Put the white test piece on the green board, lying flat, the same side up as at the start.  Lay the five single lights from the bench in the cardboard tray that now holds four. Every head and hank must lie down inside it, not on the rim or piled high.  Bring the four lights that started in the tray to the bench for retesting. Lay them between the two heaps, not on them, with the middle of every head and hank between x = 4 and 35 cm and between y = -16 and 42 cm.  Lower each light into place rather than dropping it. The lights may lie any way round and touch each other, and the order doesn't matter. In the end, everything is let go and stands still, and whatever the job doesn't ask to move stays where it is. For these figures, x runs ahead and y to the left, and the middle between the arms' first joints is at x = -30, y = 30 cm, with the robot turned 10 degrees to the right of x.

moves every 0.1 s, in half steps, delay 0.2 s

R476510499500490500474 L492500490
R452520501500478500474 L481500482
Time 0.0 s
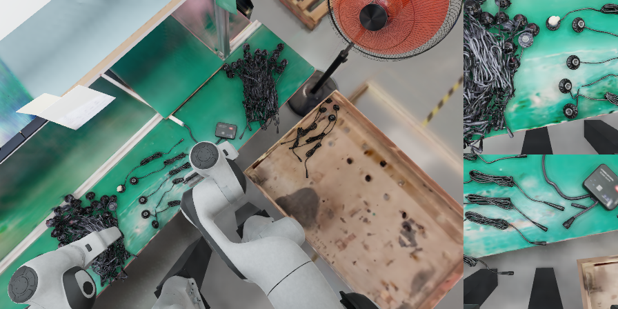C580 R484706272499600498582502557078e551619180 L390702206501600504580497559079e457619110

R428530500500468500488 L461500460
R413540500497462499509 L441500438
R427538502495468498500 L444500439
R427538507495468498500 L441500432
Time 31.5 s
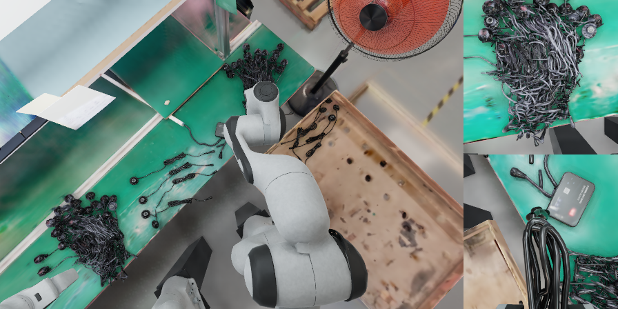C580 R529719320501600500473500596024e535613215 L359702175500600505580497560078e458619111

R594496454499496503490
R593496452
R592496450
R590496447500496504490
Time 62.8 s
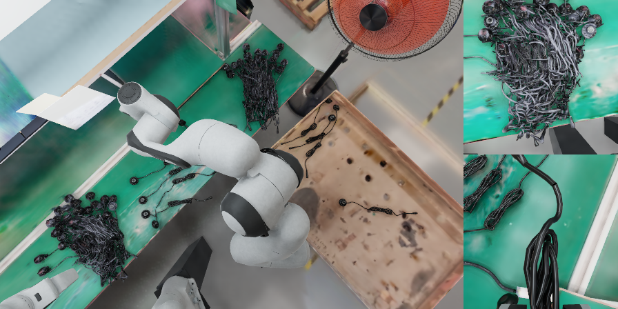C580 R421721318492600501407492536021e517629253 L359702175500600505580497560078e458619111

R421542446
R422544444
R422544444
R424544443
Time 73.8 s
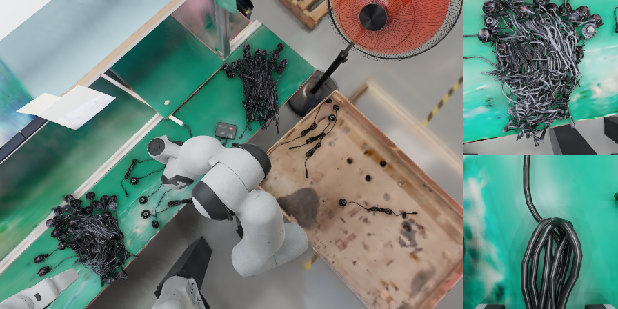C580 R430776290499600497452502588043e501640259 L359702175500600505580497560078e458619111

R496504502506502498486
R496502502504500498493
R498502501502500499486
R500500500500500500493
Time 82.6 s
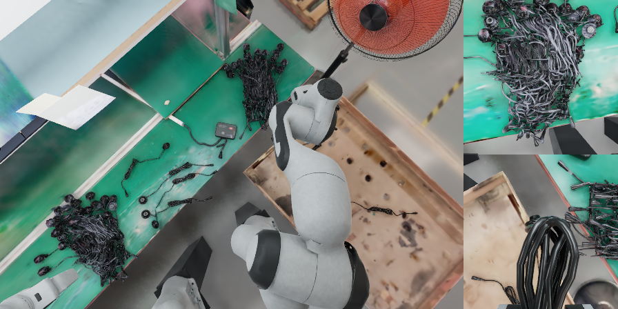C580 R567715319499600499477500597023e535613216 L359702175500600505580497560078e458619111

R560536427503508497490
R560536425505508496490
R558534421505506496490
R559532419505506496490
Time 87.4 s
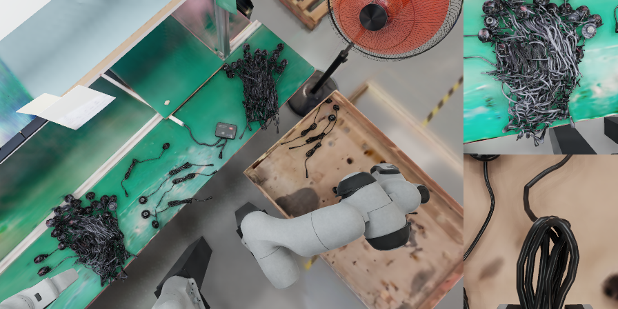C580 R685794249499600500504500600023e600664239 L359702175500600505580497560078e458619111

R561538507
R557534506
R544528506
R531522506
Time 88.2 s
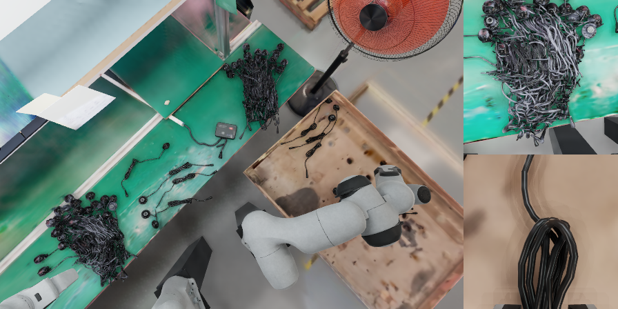C580 R694803249498600501504499600048e605677238 L359702175500600505580497560078e458619111

R510496504
R510498502
R507498501
R506500500
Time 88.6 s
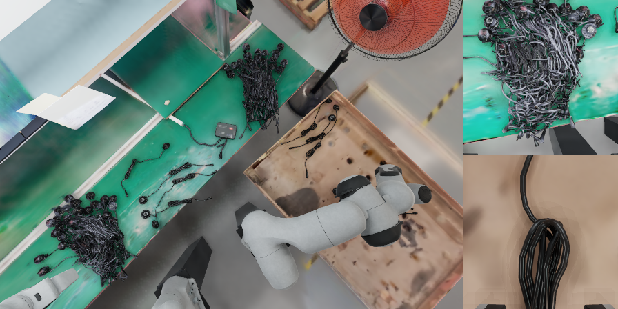C580 R695802250499600501503499600047e605678238 L359702175500600505580497560078e458619111

R504462498
R501422497
R490384508497496499500
R474356520497492499500
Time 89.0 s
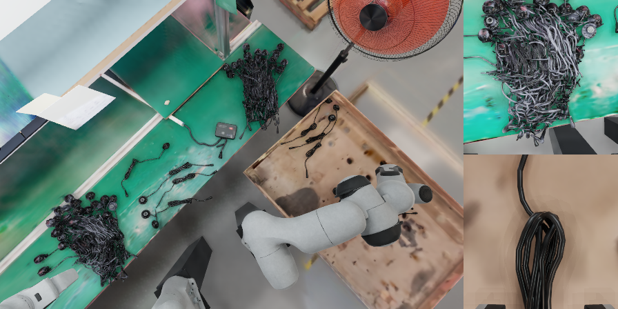C580 R697801250500600501504499600047e604676238 L359702175500600505580497560078e458619111

R443372539498490501500
R416404553497488503500e446382510
R401438555497488503500e449400513
R396466557497488503500
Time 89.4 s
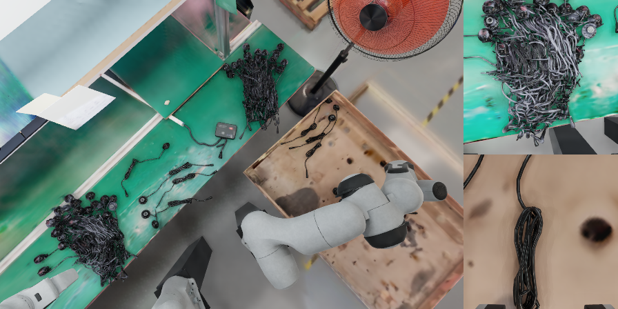C580 R697784256501600501499499600047e601667240 L359702175500600505580497560078e458619111

R399482558498488501500
R404486556499488498500
R405488557499488498500
R406484559499488498500
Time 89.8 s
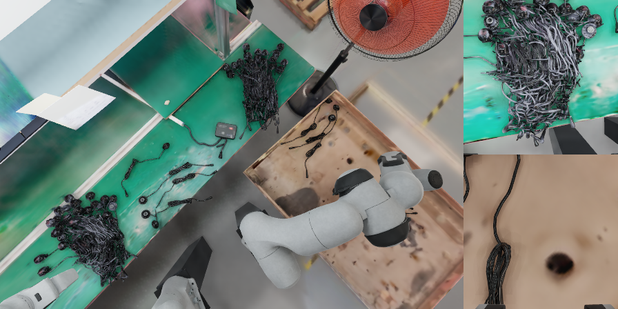C580 R686782266499600500493500600047e596660243 L359702175500600505580497560078e458619111

R407482559499488498500
R407480559499488498500
R407480559499488498500
R409480556501488497500
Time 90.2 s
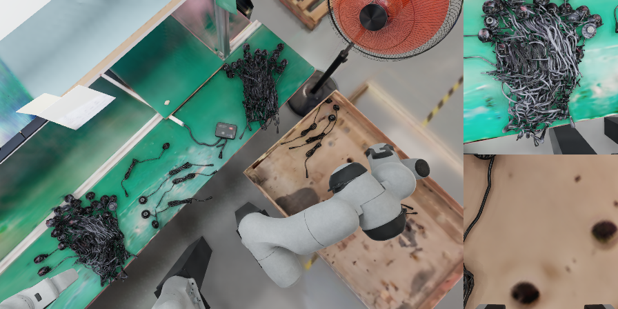C580 R676783277498600500488500599047e591657247 L359702175500600505580497560078e458619111

R409480558500488496500
R409480558500488496500
R410480555498488496500
R409480556499488498500
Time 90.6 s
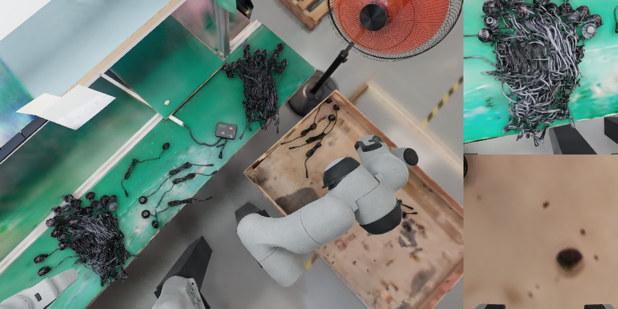C580 R666783287499600501482499598047e587655251 L359702175500600505580497560078e458619111

R409482556499488498500
R412482554501488497500
R412482554500488496500e463464505
R412482554500488496500
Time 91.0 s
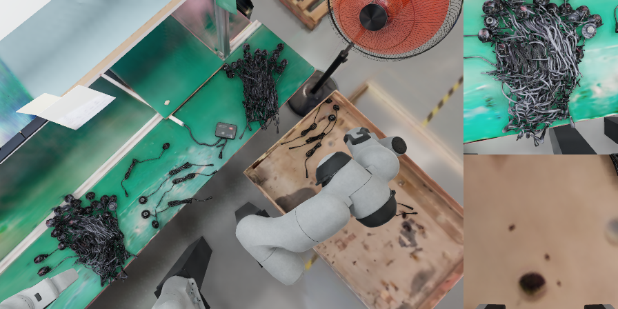C580 R656783298498600500477499597047e582653255 L359702175500600505580497560078e458619111

R413482552501488497500
R413480552501486497500
R414480554501486497500
R415480551501488497500
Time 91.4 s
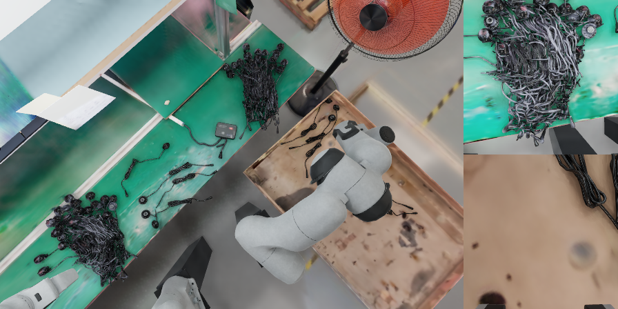C580 R647783309498600500471499596047e578653258 L359702175500600505580497560078e458619111

R415482551501488497500
R422482546500488496500
R429482538500490496500
R439482530501490497500
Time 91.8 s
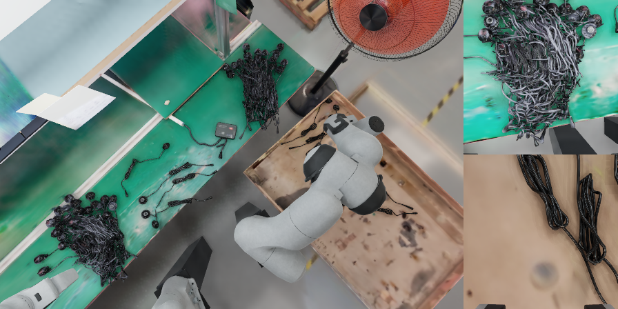C580 R637783319498600500466499594047e574652261 L359702175500600505580497560078e458619111

R453482518503492497500
R462482512503494497500
R467482510501496497500
R468482507501496497500
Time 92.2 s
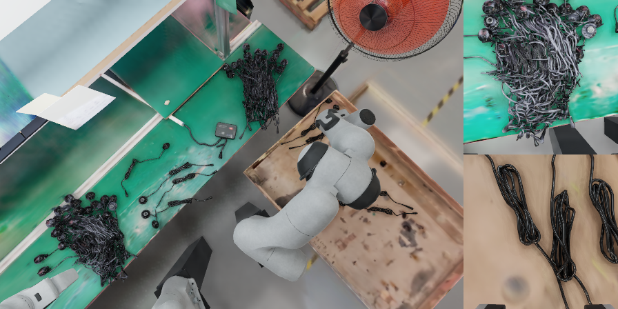C580 R631783324498600500462499593047e571652263 L359702175500600505580497560078e458619111

R467482510
R467482510501494497500
R470482511501494497500
R470484511501496497500
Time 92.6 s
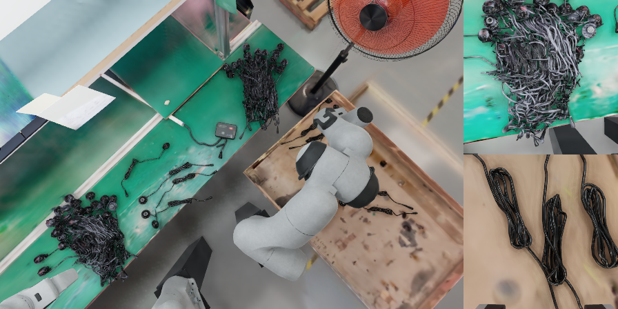C580 R628783326498600500461499592047e570652264 L359702175500600505580497560078e458619111

R474484506
R479484502
R483484501
R486484497
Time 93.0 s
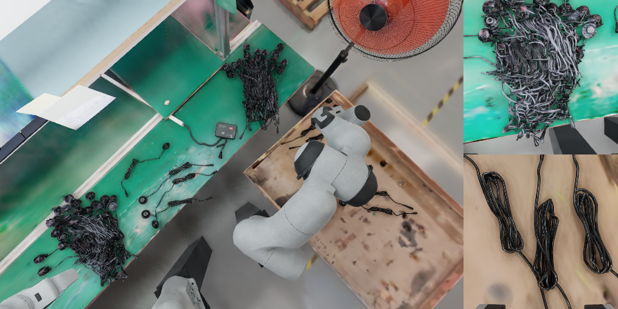C580 R626783328498600500461499592047e570652264 L359702175500600505580497560078e458619111

R486484497
R487488495
R487492490
R492496490
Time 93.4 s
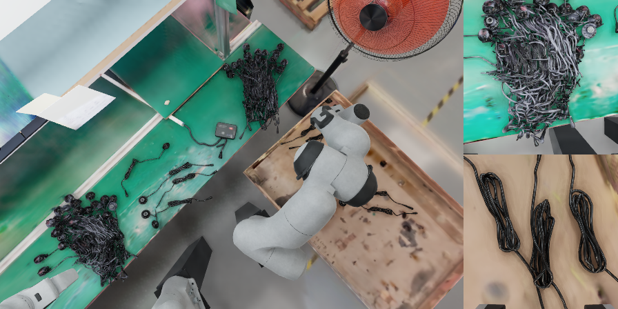C580 R626781329499600501460499592047e569651264 L359702175500600505580497560078e458619111

R494500492
R498502496
hold
R503502503
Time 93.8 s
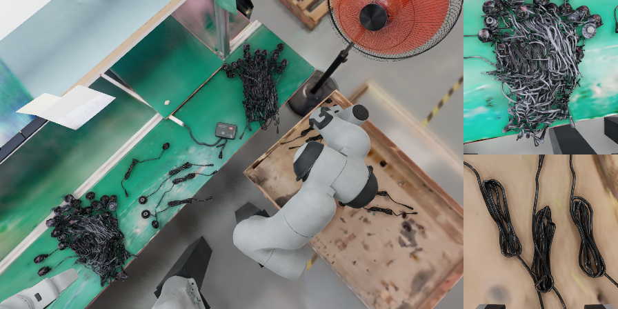C580 R624780327499600501460499592047e568650263 L359702175500600505580497560078e458619111

R503502503
R503502503
R503502503
R503502503
R503502503
R503502503
R503502503
R503502503
R503502503
R503502503
R503502503
R503502503
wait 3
R500504500
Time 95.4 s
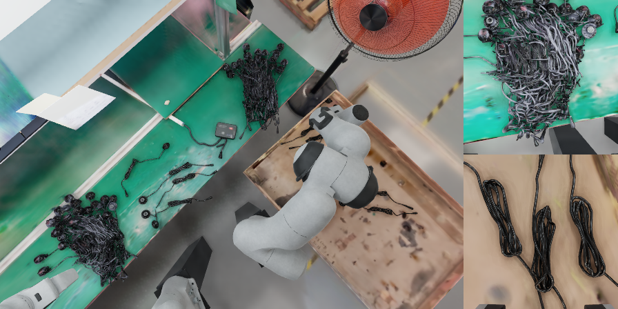C580 R624780328500600501460499592047e568650264 L359702175500600505580497560078e458619111

R479522491500496500493
R457540481500494500493
R451546477500494500494
R443560472499492498500
R441566468499492498500
R446560471499492498500
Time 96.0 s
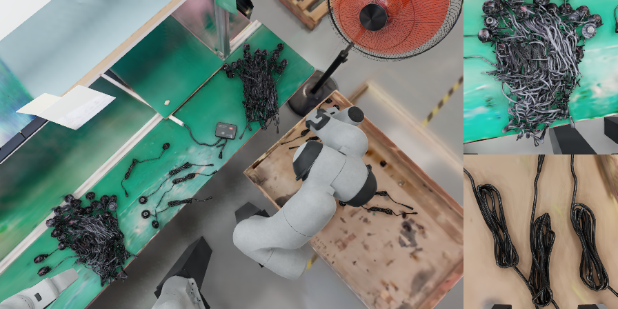C580 R620786326499600501459499591038e568652265 L359702175500600505580497560078e458619111

R459572476499494498500
R473580483
R486568488
R493562494
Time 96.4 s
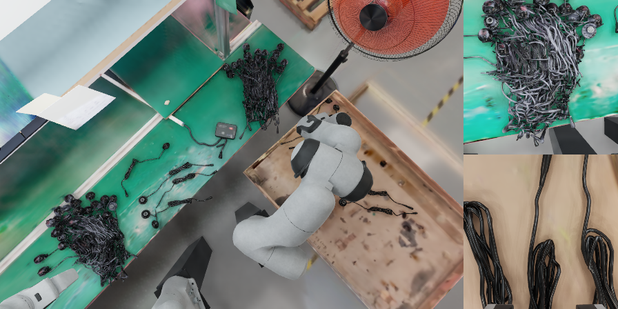C580 R614796323499600500456500590037e569656268 L359702175500600505580497560078e458619111

R499552503
R501542508
R501536508
R501528508
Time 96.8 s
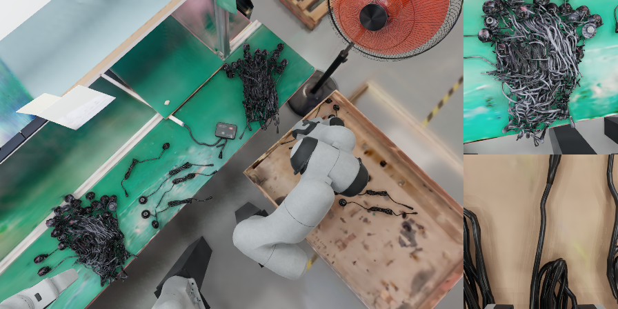C580 R612805321500600499456501590037e570662270 L359702175500600505580497560078e458619111

R502522506
R503520501
R503516501
R503510503
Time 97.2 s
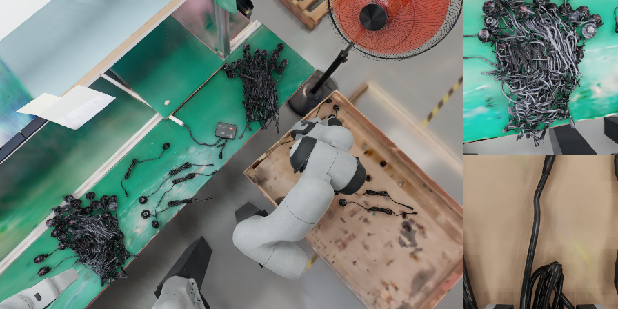C580 R612808322500600499456501590037e570665271 L359702175500600505580497560078e458619111

R500500500500500500500
hold
R499498498
hold
R498496496
R498494496
R496492495
R495490493
R495490493
R494488492
R494486492
R494486492
R494484492
R494484492
R494484492500500500493
R494484492500500500493
R494484492500500500486
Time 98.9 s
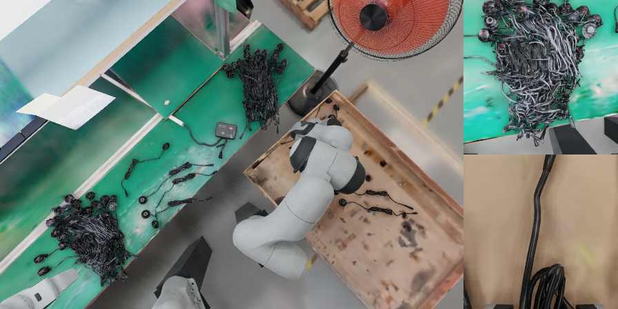C580 R612809322500600499456501590033e570666271 L359702175500600505580497560078e458619111

R493484490500500500486
R493486490500500500486
R494488492500500500486
R495492493500500500493
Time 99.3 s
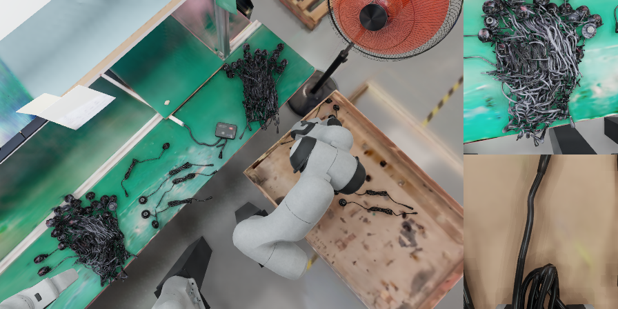C580 R612808322500600499456501590025e570665271 L359702175500600505580497560078e458619111

R498498496500500500493
R501484502500500500493
R505470507
R509430511
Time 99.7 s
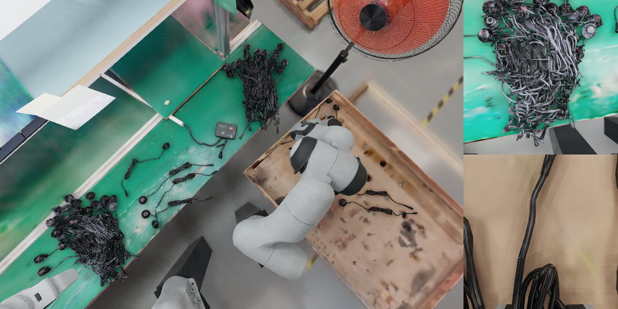C580 R611806321500600499456501590025e570662270 L359702175500600505580497560078e458619111

R513396516
R515368515
R515352515
R512348512
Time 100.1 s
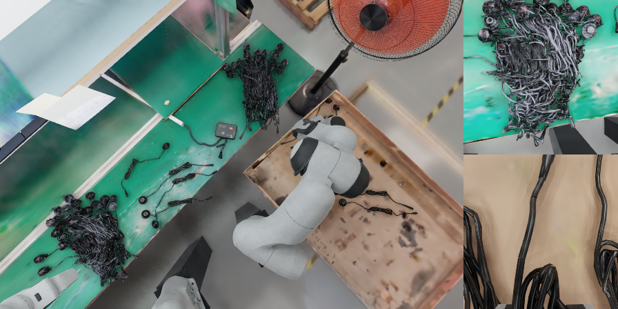C580 R613795323501600501456500590025e568655267 L359702175500600505580497560078e458619111

R509352511
R499356507
R491360504
R469366494
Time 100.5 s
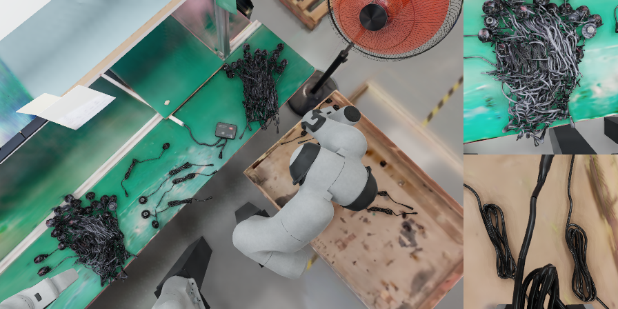C580 R616773326500600501456499590025e563642260 L359702175500600505580497560078e458619111

R451370486
R426384473
R406396462
R399420456
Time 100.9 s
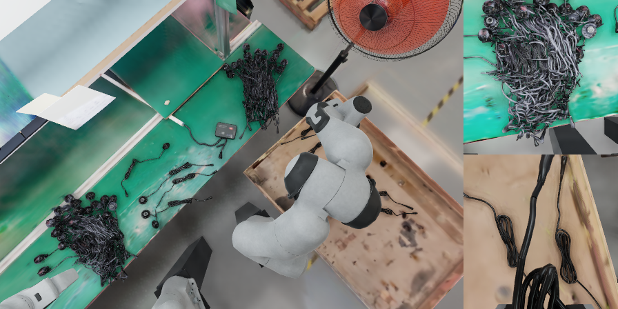C580 R611753326500600500456500590025e556631250 L359702175500600505580497560078e458619111

R402438452
R412452455
R419460456
R420462460
